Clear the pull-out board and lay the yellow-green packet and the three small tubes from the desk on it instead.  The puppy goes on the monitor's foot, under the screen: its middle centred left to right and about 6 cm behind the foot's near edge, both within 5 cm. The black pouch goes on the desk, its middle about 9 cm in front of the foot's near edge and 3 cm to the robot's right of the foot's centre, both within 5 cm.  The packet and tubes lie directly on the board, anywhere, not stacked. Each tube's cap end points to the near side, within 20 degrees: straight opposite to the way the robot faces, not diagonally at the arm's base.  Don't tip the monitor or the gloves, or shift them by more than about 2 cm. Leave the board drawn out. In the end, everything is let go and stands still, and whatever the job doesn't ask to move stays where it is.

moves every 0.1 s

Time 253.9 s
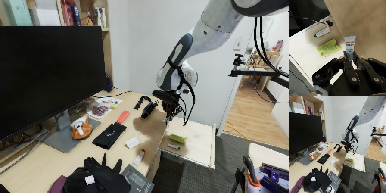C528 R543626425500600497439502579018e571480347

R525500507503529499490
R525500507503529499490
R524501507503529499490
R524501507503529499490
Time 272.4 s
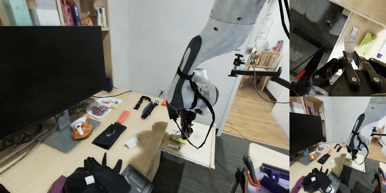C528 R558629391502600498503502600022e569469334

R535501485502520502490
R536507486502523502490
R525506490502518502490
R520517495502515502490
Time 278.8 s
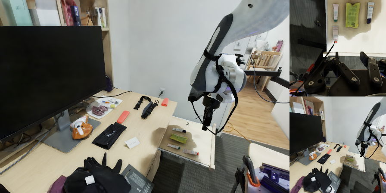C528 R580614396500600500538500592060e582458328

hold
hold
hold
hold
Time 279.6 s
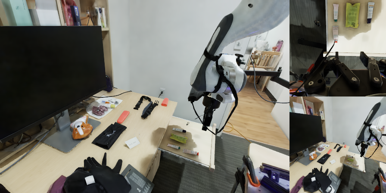C528 R581614396500600500538500592060e582458328

hold
hold
hold
hold
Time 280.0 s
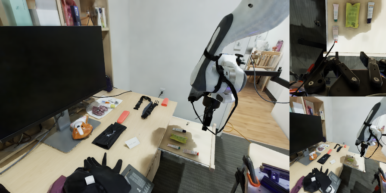C528 R581614396500600500538500592060e582458328

done
